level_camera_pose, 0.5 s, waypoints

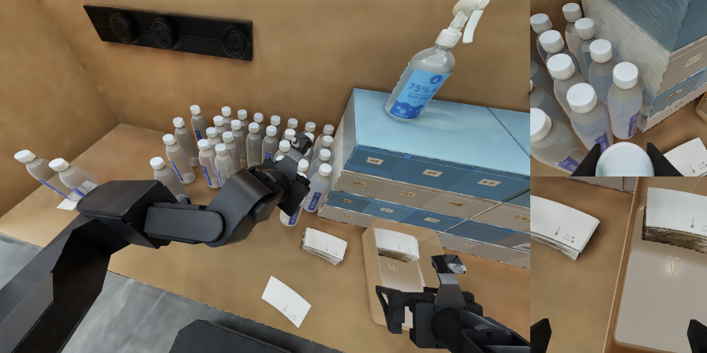R 287 425 50, 1 82 57, 100 0 -2, 94. L 86 326 253, 62 51 59, 69 0 -72, 31. Base. Camera 571, 2 78 62, 100 -3 0
R572606262501582557600500498094 L521581313562551559569500428031 B500500500

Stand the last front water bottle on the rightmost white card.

R572606263501582558600500498095 L475581303560550563572501431012
